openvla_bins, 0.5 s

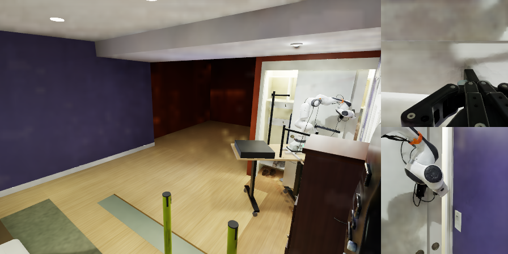R 2235 -174 2665, 82 0 57, 13 -97 -19, 0. Camera 1067, 0 -96 -26

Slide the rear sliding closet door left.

118 126 136 128 128 127 0
